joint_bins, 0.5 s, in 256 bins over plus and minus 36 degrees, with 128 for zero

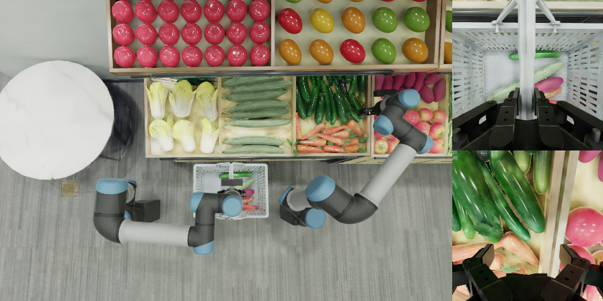R joints -219 -82 78 -87 -87 -42, 523 -762 375, 6 2 -100, 5 -100 -2, 85. L joints -273 -76 67 -81 -80 -93, 145 -74 395, 18 0 -98, 0 -100 0, 17. Camera 162 -51 1651, 14 0 -99, 0 -100 0

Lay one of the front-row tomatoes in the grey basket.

83 153 103 122 113 158 255 128 128 128 128 128 128 0
